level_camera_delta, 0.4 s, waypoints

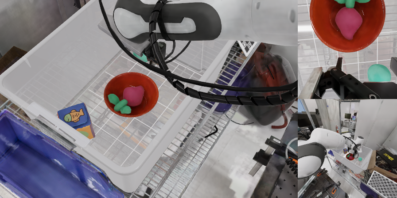R -25 714 622, -8 100 1, -78 -7 62, 83. Camera 840, 0 83 56, 100 0 0

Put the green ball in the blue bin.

R507531607528498515499
